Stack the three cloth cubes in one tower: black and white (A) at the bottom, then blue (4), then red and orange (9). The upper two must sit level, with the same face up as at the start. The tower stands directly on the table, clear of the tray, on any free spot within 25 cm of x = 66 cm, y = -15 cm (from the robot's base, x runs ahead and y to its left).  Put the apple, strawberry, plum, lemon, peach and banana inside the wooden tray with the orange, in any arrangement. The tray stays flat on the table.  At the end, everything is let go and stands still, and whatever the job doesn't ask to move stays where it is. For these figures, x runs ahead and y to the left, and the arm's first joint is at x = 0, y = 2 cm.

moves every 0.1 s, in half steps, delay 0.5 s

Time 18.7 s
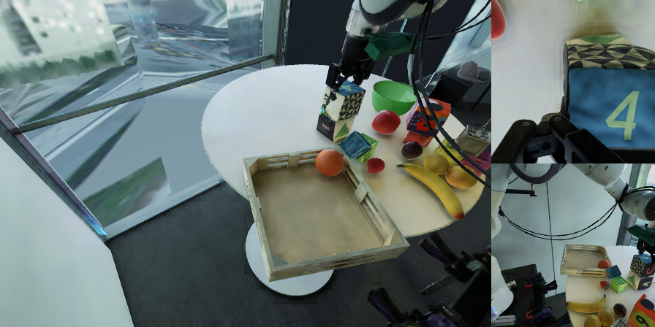C545 R573593407500600499410499455071e625489305

R498500507502500499510
R499486502
R500474500
R512442497502498499500
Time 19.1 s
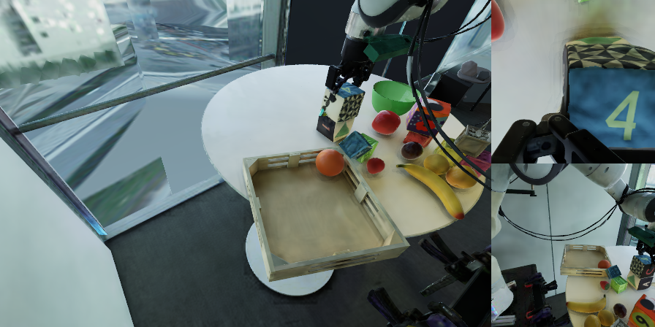C545 R573594407500600499411499455077e625490306

R525414493500494500500
R576402481500484500500
R622402469500474500500
R665428457498466501500
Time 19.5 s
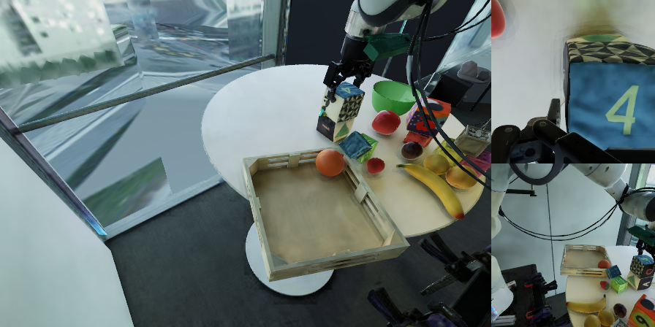C545 R572592408500600499411499455087e625489305

R685456441497462503500
R689486432497460503500
R685502427499460502500
R672520431501460504500
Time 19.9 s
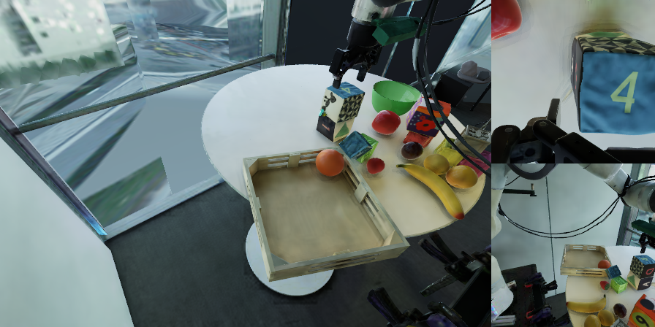C545 R579581409501600501413501450087e628485302

R661532436504462505500
R630548444504468505500
R605558454505474505500
R561556464505484503500
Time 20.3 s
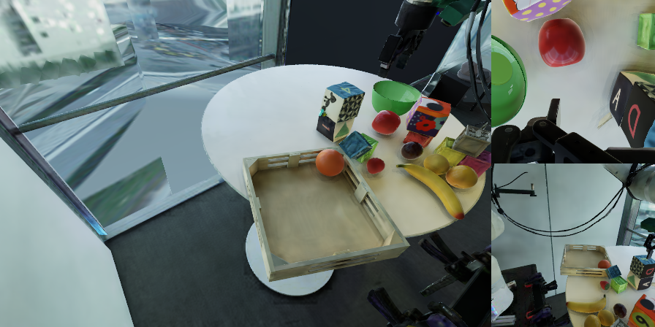C545 R608575405502600498424500435087e637478295

R526550474505490503500
R505530482507496502500
R497514490507498502500
R500506494507498502500
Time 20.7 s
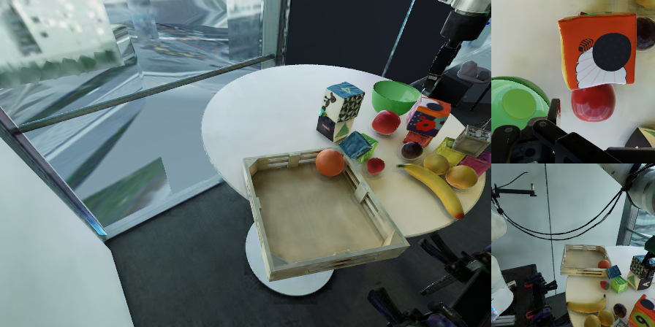C545 R632583399501600497437498422087e643474289

R501502496507498502500
R501500496507498502500
R501500496507500502500
R502500493
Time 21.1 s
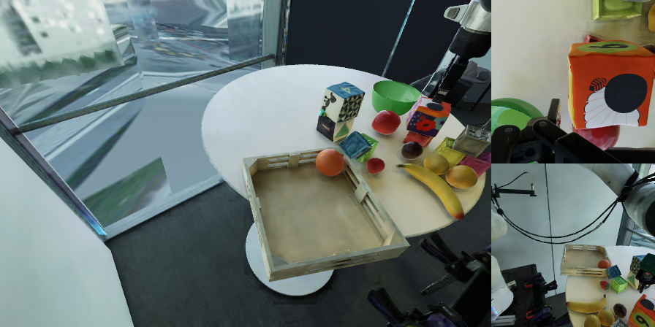C545 R634587396501600497439498421087e645474289

R502498491
R502496493
R501494496
hold
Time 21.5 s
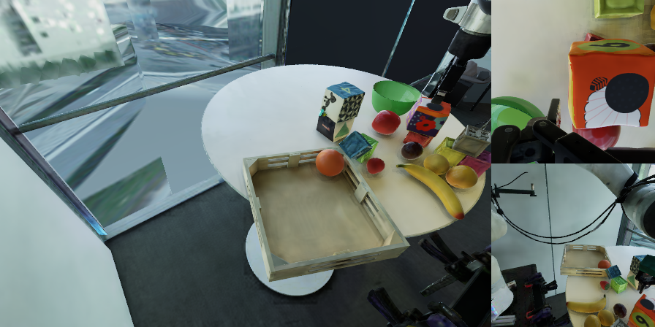C545 R634588397501600498440499420087e645473289

hold
hold
R499504502
R499504502
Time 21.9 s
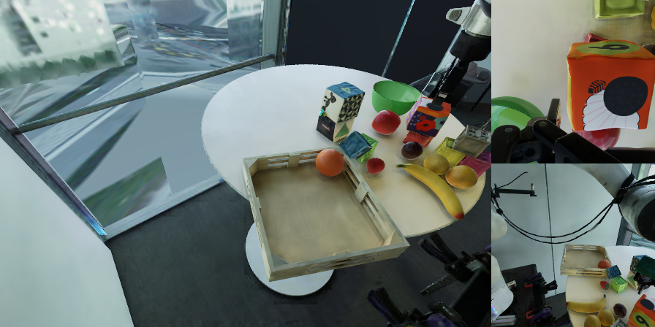C545 R634588396500600500439500420087e644472287

R499504502
R499504502
R499504502
R499504502
R499504502
R499504502
R501502502
R501502504
hold
R499500504
R499498504
R499498504
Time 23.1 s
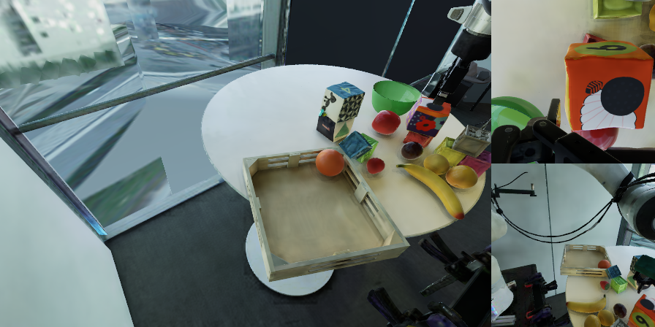C545 R634588395500600500439500420087e644472287

R499498504
R499508504500498500500
R499520502
R499538504
R501552504
R503560503
R504564501
R506554500
R506544498
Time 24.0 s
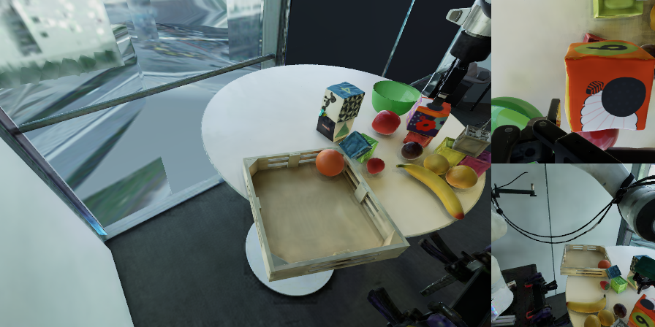C545 R633590396499600500440499420087e645473289

R505526496
R507512496
R507502496
R507498496
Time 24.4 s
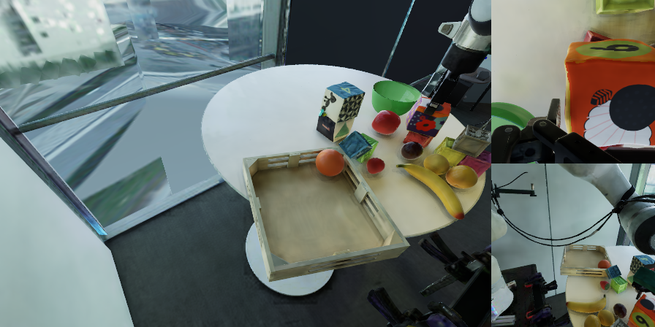C545 R633598397498600499440498420087e645476292

R507498494501500496460
R507498494501500496460
R505496495501500496460
R505496495501500498460
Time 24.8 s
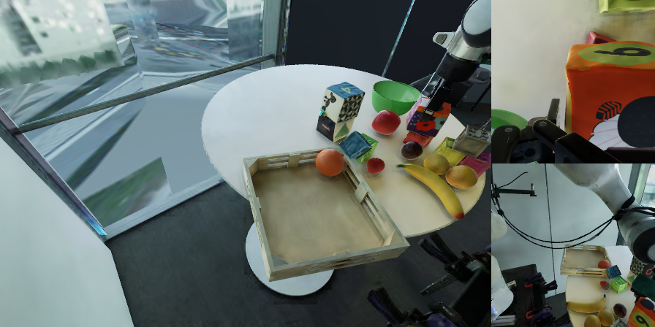C545 R633601397498600499440498420087e646477294

R504496493499500498460
R502496493499502498460
R504480491500502500460
R502462487
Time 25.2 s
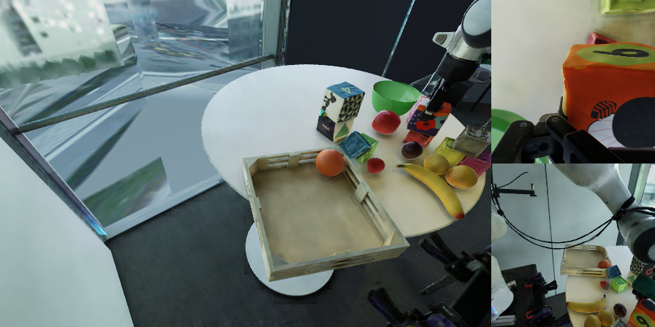C545 R633601397499600500441499420068e646477294

R493426490
R481396491498504501490
R445372495496512501490
R409358503495518504490
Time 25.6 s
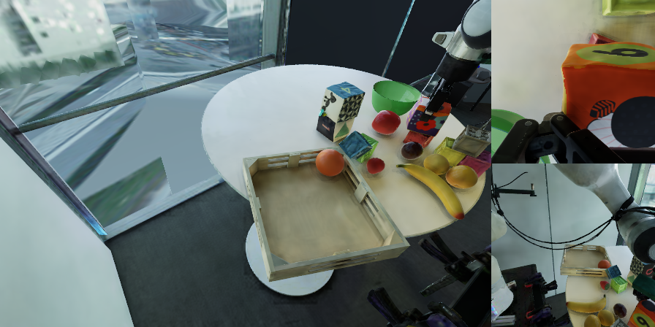C545 R634601397500600500440500420068e646477293

R374364511495524505490
R354378519493528506490
R342400522493532506490
R337418527493534506490
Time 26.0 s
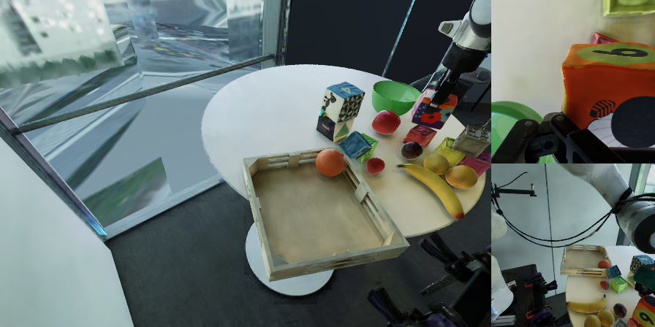C545 R632588397502600502438503422068e643473289

R338436531493534506490
R338452538491536507490
R349476541491534505490
R361494544491532505490
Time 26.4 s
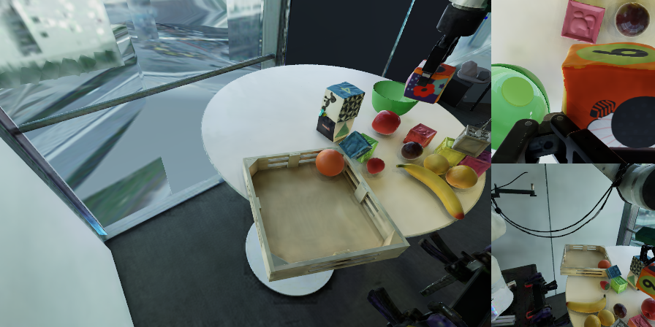C545 R612570400503600503428504431068e637471285

R383520542491526505490
R403540538491522505490
R438554530492514502490
R465560522492508502490
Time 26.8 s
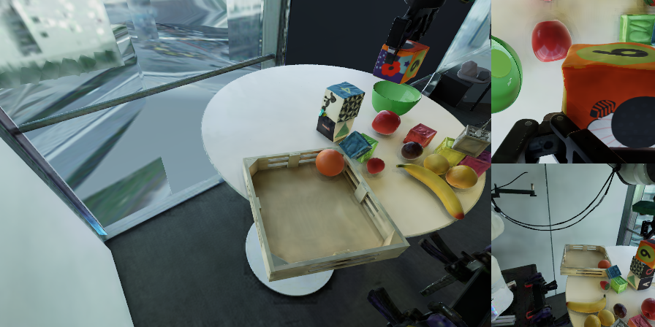C545 R591561402501600503418503443068e632473288

R485550519492504502490
R492538517
R493522519
R492512517
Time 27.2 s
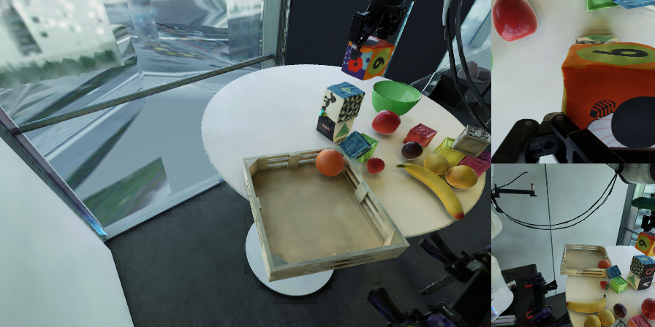C545 R575564405500600503411502454068e627479295

R492506515
R492504515
R491504513
R491504513
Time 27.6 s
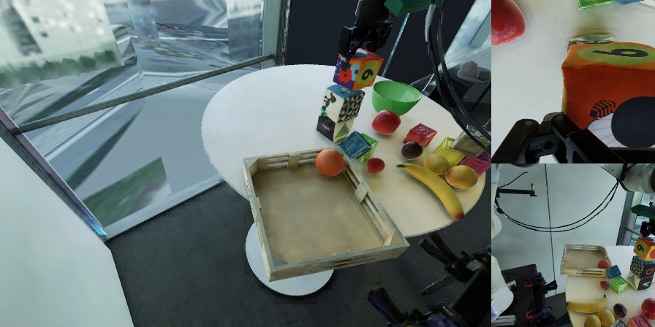C545 R574571406501600500411501455068e626482299

R493506510
R494506508
R495504504
hold
R499496496
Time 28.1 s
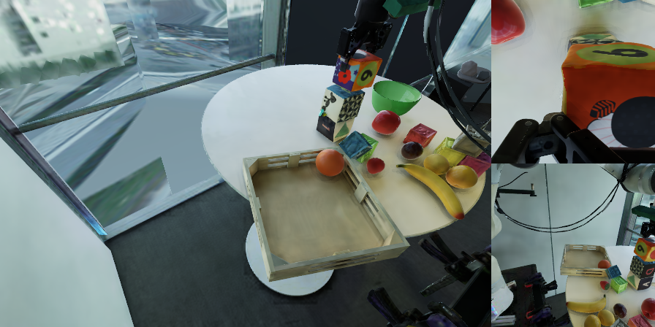C545 R574571407500600500411500455068e626483300

R502494493
R504496491
R504496493
R502498493
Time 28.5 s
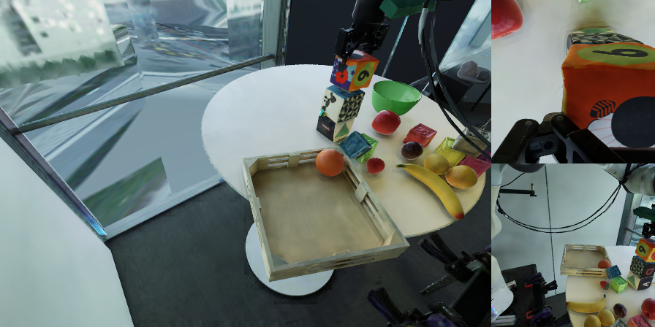C545 R573572408499600500410499456068e626484301

R503498495
R501498496
R501496496
R501496496
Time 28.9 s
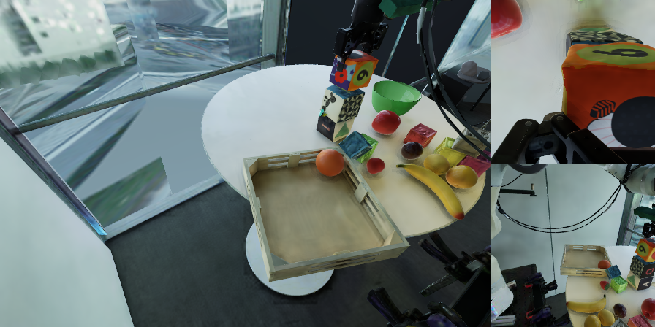C545 R573572408499600500410499456068e626485301

R501496496
R501498496
R501498496
hold
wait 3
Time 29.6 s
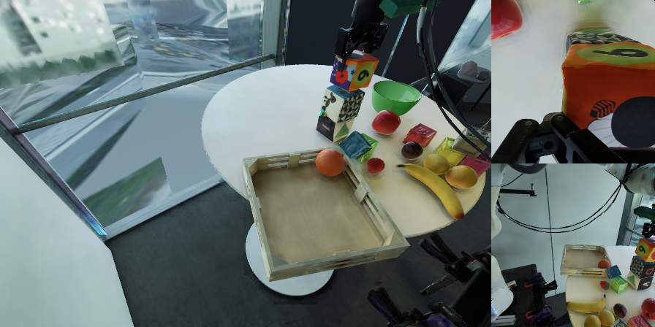C545 R573572408500600499411499455068e626485301

hold
R501506498
R501508498
R502510499
R501510502
R501508504
R499506504
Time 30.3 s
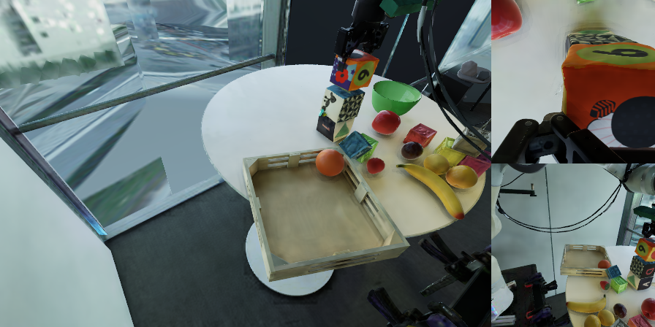C545 R573572408500600499411499455068e626484301

R500504506502500499519
R500502506504500499519
R500502506504500501519
R500500506504500501512
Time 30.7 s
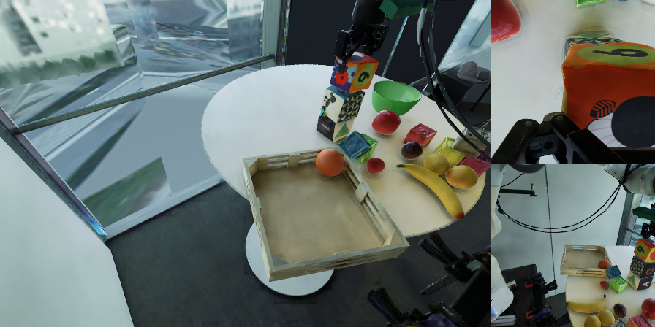C545 R573573407500600498411499455068e626484301

R500486506
R501472504
R512440505502502499500
R524412504502504499500
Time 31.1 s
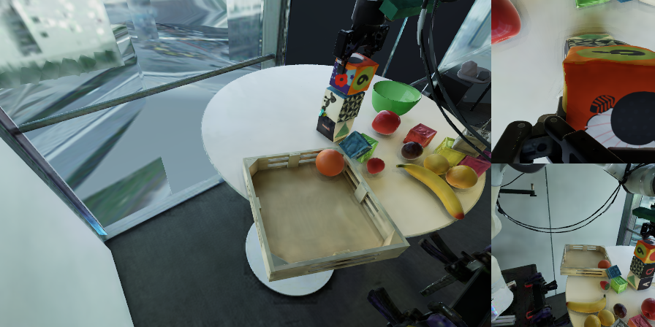C545 R573573406500600498411499455086e626484301

R570396505500512500500
R610388506498518501500
R650428507496524501500
R671468508496528501500
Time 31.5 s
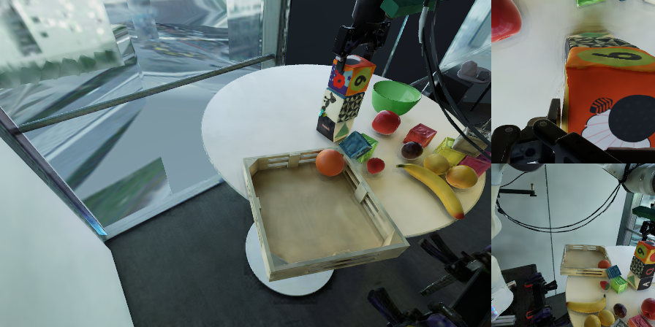C545 R573570407500600500411500455087e626483300

R659542503496526501500
R638598496496522501500
R598646495498516501500
R567672495499512502500
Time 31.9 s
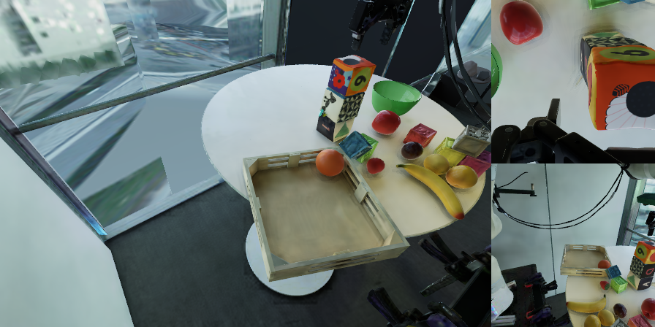C545 R586555408500600502408501462087e630479296

R539680497501508502500
R519680503
R508660508
R501640512
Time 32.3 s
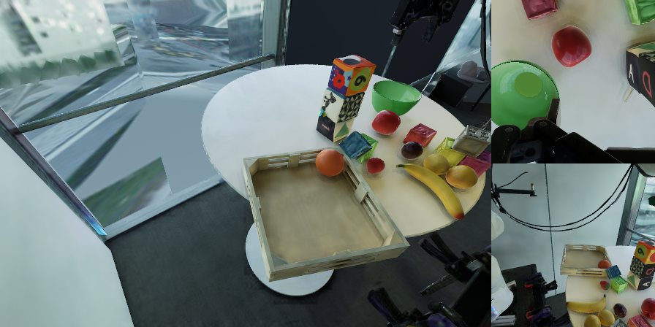C545 R611566409501600499403500475087e636477294

R500602515
R499574517
R497542518
R497520518
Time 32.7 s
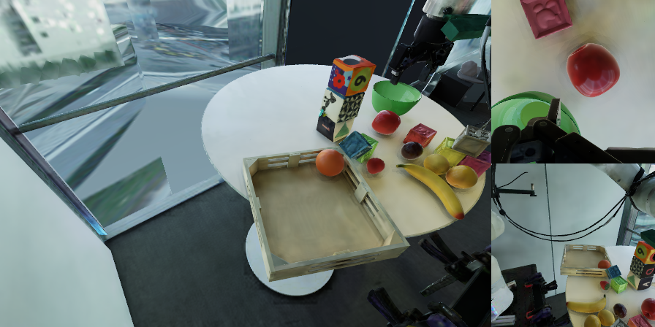C545 R616589407499600499403499477087e638480297

R497510518
R497508518
R498508515
R498508515
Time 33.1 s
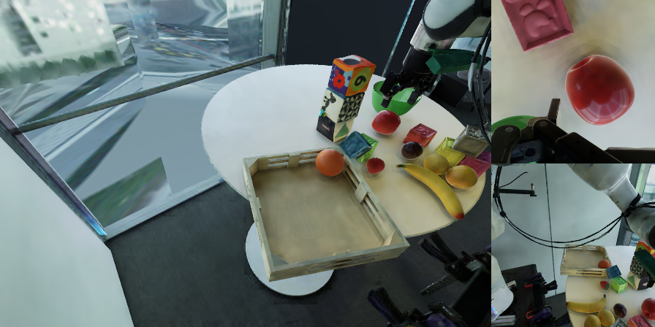C545 R616602407498600498403498477087e639483302

R496508514
R497508511
R497506511
R501504510
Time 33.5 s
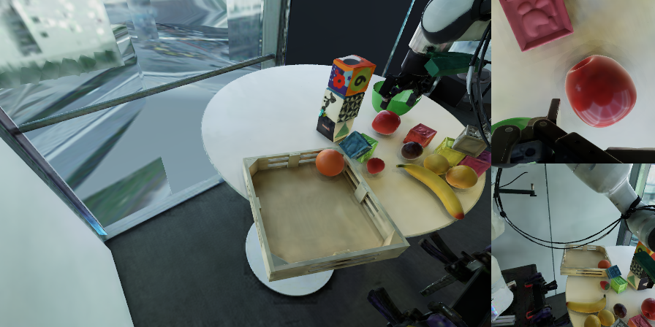C545 R616602407498600499403498477087e639484302

R500500508
R501498504
hold
hold
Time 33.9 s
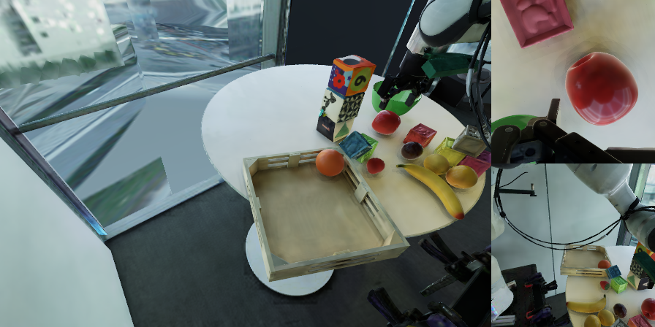C545 R615603408500600500403500477087e639484303

hold
R499500496
R499500496
R501500496
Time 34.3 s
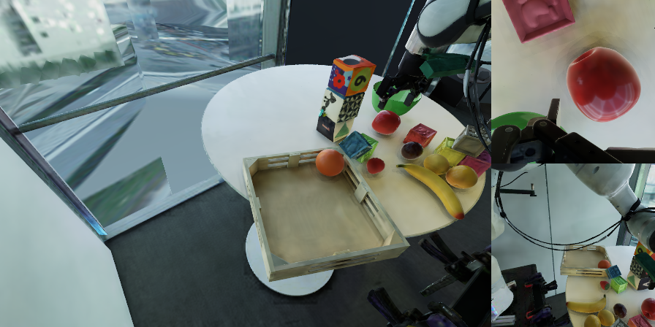C545 R616603409500600500403500477087e638485303

R501500496
hold
hold
hold
R501500496
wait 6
R500506500500484500500
R499514502500466500500
R499530504500452500500
R496546507500444500500
R497558511501458502500
R495564518501474504500
R494568523504488505500
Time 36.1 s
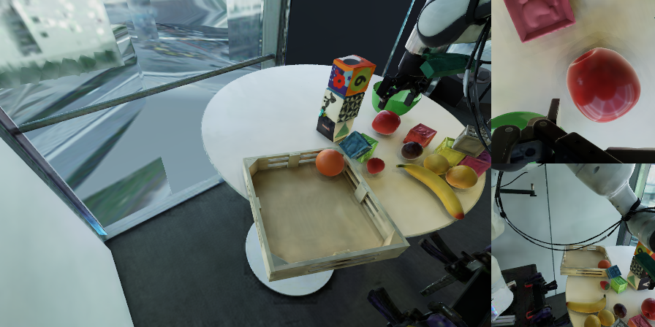C545 R616604409500600500404500472087e639486304

R493568525505492505500
R494558524505496505500
R494548524507496504500
R497528526507498504500
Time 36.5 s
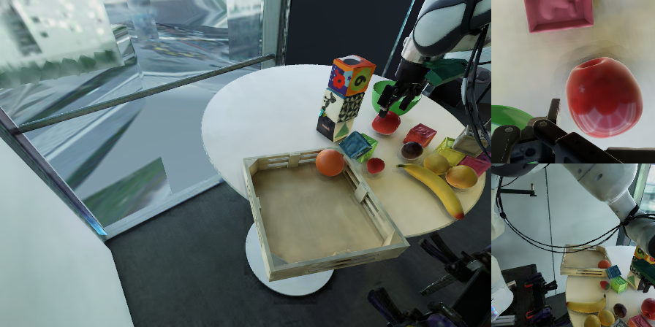C545 R616610407502600497412500453087e639488306

R499514525507498502500
R499504525507498502500
R500502523507498502500
R500502521507498502460
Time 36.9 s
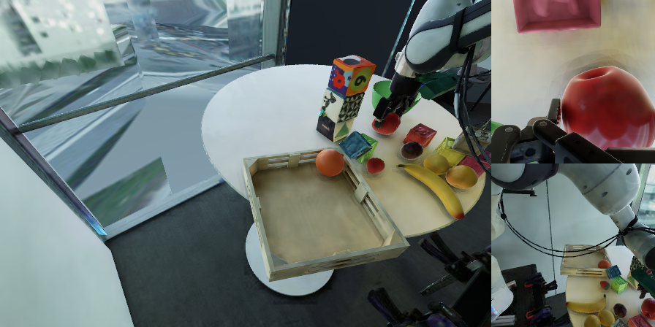C545 R615620407501600497413499451087e640492309

R500502521505498503460
R499502517505498503460
R499504513502498501460
R498504507502498501460
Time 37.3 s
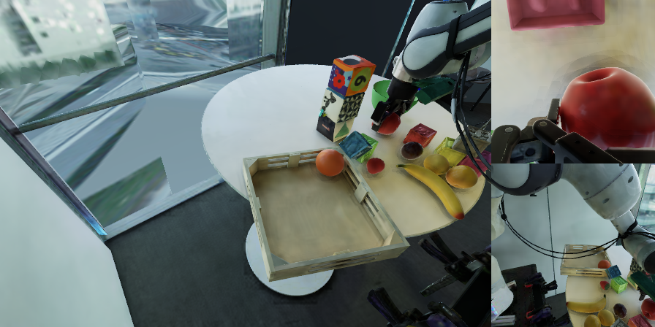C545 R615621408501600497413499451085e640494310

R499504504501500502460
R499482498501500502460
R502460491
R502418491
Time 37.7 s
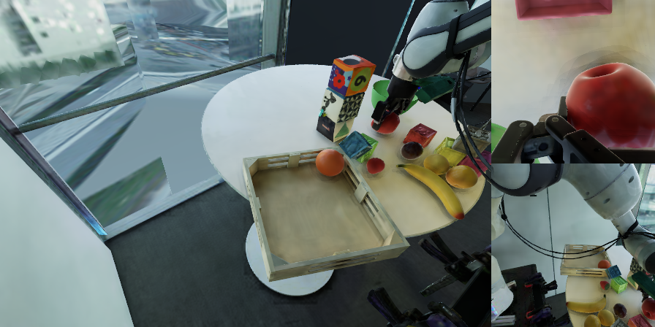C545 R615620410500600499413500450074e640494311

R501378487
R499318482
R497276474
R484246459494498500490
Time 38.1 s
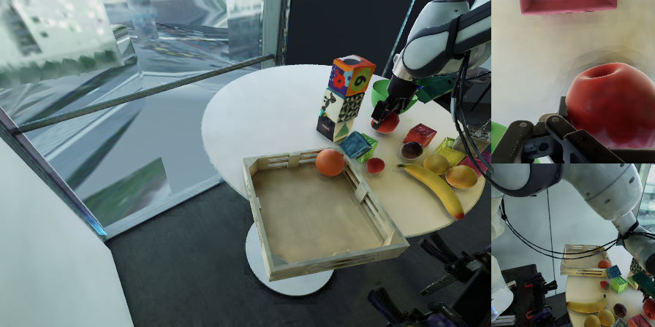C545 R616620411500600500413500450074e640493310

R474236445494496500490
R436258412494486500490
R403284386492478500490
R362352352492468500490
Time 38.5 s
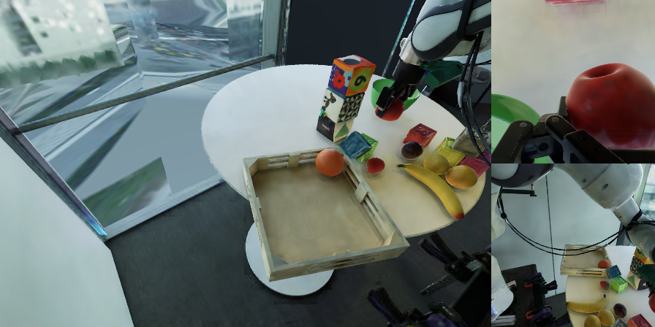C545 R616603414500600503414501450074e641487305

R336408330491462498490
R323478315493458498490
R325524307493458496490
R336562310495458497490
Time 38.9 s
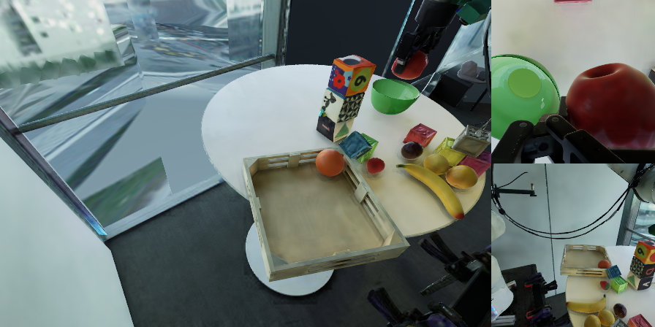C545 R607563407499600503418501443073e637475291

R345582319498460499490
R356600331498462499490
R362610337499462498490
R373616351499466498490
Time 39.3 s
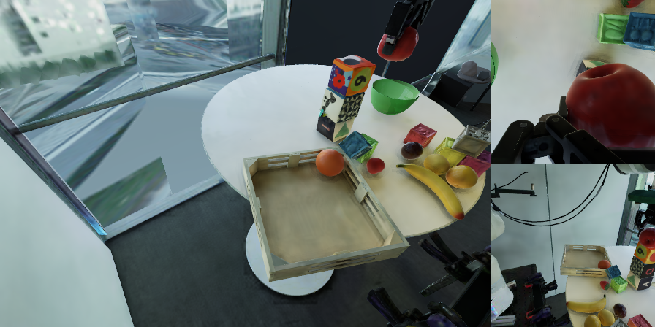C545 R577558386499600501432500426073e631469280

R379622366501468498490
R393624385501474498490
R401624399501476498490
R416616416499482498490
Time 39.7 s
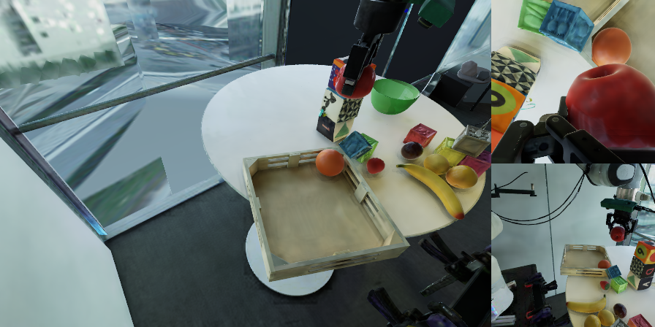C545 R554571366499600499448499415073e626468276

R427610425499484498490
R444600441499490498490
R455594452499492498490
R473580470
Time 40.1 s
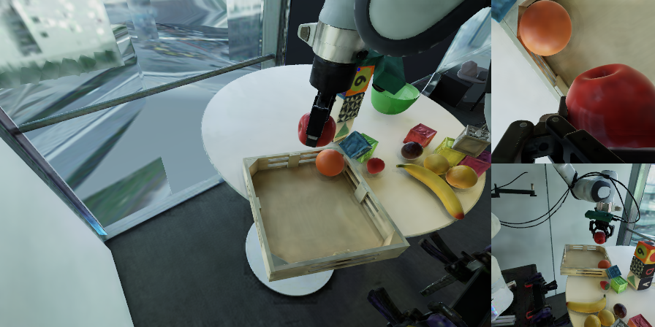C545 R535589347499600500464500407073e620471279

R483570484
R493544496
R498520501
R502502501503504497490
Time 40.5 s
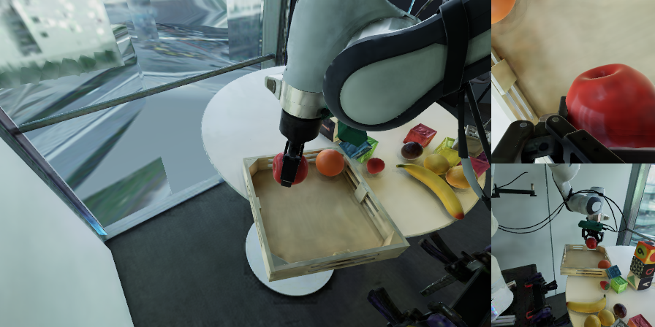C545 R524605337499600499474499404073e614477287

R502494501503504497490
R504492499503504495490
R505494496503504495490
R507494496503504495490
